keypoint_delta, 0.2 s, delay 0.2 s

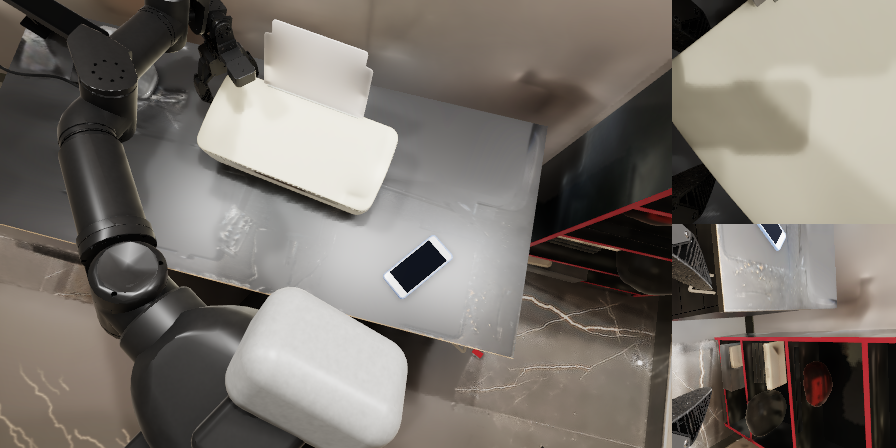R 415 894 -228, 30 59 75, 93 -2 -36, 92. L -257 1047 545, -5 98 -20, -84 -15 -53, 92. Camera 1102, 0 98 21, 100 0 0

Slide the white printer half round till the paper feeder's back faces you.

L488501492508498495500497490
